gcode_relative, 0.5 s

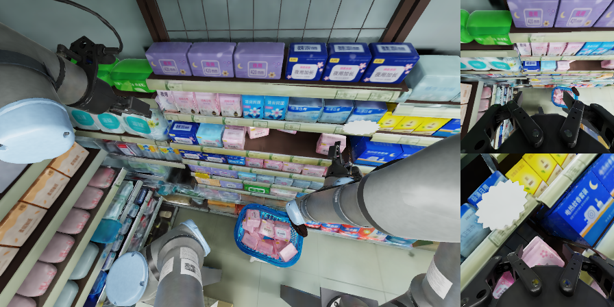R 598 -326 72, 96 -27 0, -18 -65 -73, 87. L 375 360 427, 47 -1 -88, -1 -100 0, 88. Camera 73 -4 764, 52 19 -83, 20 -98 -10

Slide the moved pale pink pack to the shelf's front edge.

T1 G91 G1 X8.9 Y-1.9 Z0.6 A-0.1 B0.5 C-1.7 S87.5
